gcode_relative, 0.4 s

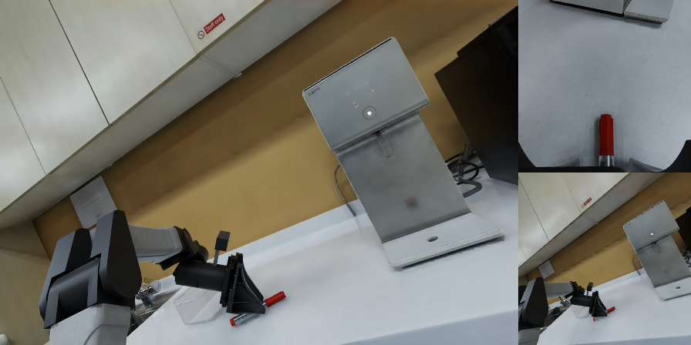R 456 49 16, 35 -72 -60, -90 -43 -2, 55. Camera -49 -292 267, 93 36 4, 34 -83 -45

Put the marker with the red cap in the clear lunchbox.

G91 G1 X0.2 Y0.5 Z-4.7 A0.0 B-0.2 C-0.3 S15.6
